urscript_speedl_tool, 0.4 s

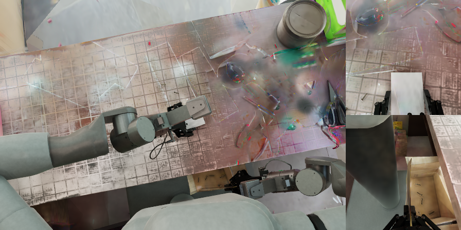R 165 1015 -43, -74 67 -11, -15 0 99, 2. L 42 930 153, 52 82 23, 35 5 -94, 59. Camera 961, 0 98 17, 100 0 0

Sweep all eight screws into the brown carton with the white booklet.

speedl(in_tool([0.000, 0.000, 0.000, 0.00, 0.00, 0.00]), a=5) # right
rq_move(255) # right
speedl(in_tool([-0.019, -0.110, -0.003, 0.09, 0.01, -0.13]), a=5) # left
rq_move(190) # left
